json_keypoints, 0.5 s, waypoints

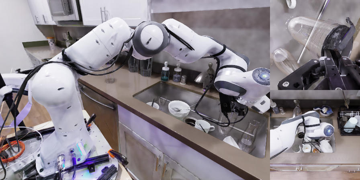R 773 -338 34, 58 24 -78, 58 55 60, 10. Camera -31 -491 469, 53 72 -46, 80 -60 -1
{"arm": {"points": [703.0, -366.5, 127.7, 763.9, -345.8, 25.3, 781.5, -329.4, 43.5]}}

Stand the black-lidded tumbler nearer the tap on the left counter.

{"arm": {"points": [630.9, -353.4, 283.1, 693.2, -326.9, 183.5, 705.0, -316.1, 195.8]}}
